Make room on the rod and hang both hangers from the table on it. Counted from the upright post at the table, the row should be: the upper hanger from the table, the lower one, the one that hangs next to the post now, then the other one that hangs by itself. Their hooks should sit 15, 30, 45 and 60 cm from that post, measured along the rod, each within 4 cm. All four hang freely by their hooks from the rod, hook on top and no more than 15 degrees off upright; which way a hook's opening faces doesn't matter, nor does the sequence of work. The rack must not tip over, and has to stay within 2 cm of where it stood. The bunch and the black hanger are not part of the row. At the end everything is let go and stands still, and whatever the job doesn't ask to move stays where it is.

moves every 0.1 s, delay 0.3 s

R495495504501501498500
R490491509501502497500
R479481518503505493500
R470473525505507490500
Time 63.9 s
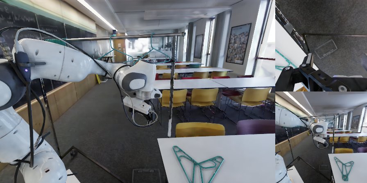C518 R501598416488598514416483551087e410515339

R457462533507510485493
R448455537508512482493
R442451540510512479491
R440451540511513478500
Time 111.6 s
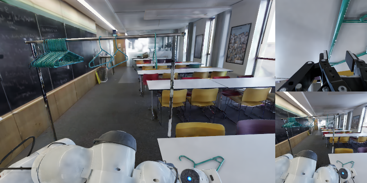C518 R593678391552570548433499574038e483572317

R502522500
R504525501
R505523502
R506519502
R505514502
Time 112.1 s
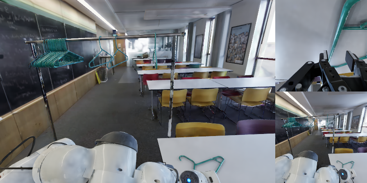C518 R592681390552571548433500574038e483574317

R505511501
R504509500
R503507500
R502508500
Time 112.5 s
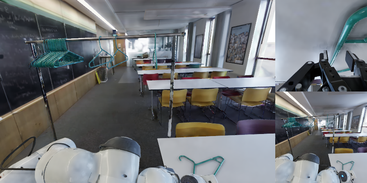C518 R593687391552571548433499574038e485579318

R501509500
R500510500500500501462
R500510500500500501462
R499511499500500501465
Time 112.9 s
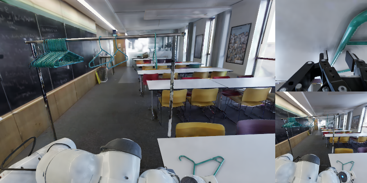C518 R593688391553570548433500574038e485580318

R499511498499500502475
R499511497499500502486
R499511497499500502491
R498504497499500502491
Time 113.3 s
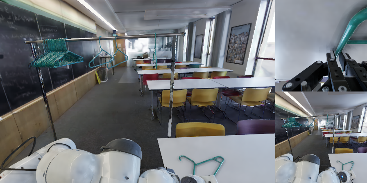C518 R594688391553569548433500574014e486581319

R498496497499500502491
R497480497
R496464496
R495450496
R491442497499500503492
R487449497499500505492
R484459497500501506492
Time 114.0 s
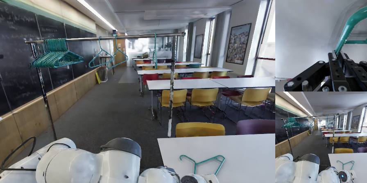C518 R595686391554569548433501574009e485580319

R484474497500501506492
R485486498500502505492
R486493499501502505492
R488494500501502505492
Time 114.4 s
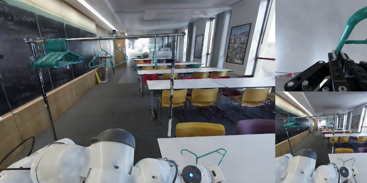C518 R596672391555568548432503573009e482571317

R490494499501502504492
R491493498501502504492
R492493498500502504492
R494494499500501503492
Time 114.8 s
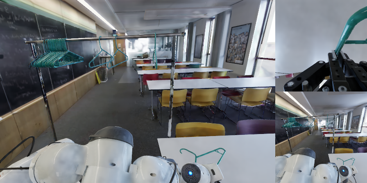C518 R595670391554569548432502573009e481569316

R496496500
R498498501
hold
R501502500
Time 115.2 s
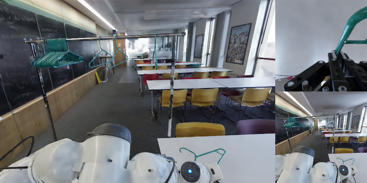C518 R593668390552571548433500574009e480566316

R502502500
R503501500
R503501501
R503501501
